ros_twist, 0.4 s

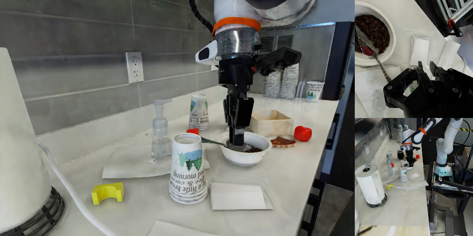R 310 203 130, -17 16 -97, -75 62 24, 26. Camera 88 537 308, 74 -59 -31, -63 -78 -4

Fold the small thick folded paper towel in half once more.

twist: {linear: {x: 0.000, y: 0.000, z: 0.000}, angular: {x: 0.01, y: 0.00, z: 0.00}}
gripper: {position: 0.026}
